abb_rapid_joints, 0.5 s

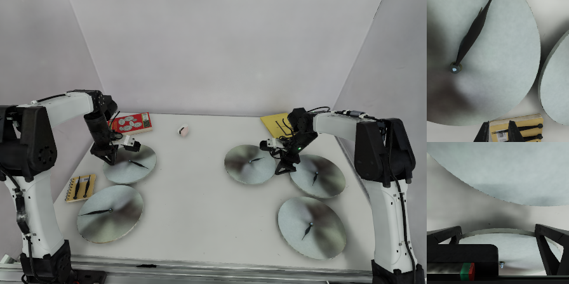R joints 15 132 103 -52 -23 -71, 446 -217 30, 4 41 -91, -100 4 -2, 96. L joints 0 117 95 -73 1 81, 372 395 91, -8 -2 -100, -99 -14 8, 20. Camera -148 9 691, 73 3 -69, 5 -100 1
T_ROB_R: MoveAbsJ [14.6,132.3,103.4,-51.8,-22.9,-71.4], vmax, fine, tool0;
T_ROB_R: g_MoveTo 95.6;
T_ROB_L: MoveAbsJ [-0.1,116.7,95.4,-73.0,1.2,81.5], vmax, fine, tool0;
T_ROB_L: g_MoveTo 19.8;

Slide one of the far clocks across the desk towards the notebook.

T_ROB_R: MoveAbsJ [21.9,142.8,121.2,-62.1,-23.5,-74.8], vmax, fine, tool0;
T_ROB_L: MoveAbsJ [4.1,109.4,85.9,-67.0,0.2,61.5], vmax, fine, tool0;
T_ROB_L: g_MoveTo 19.5;
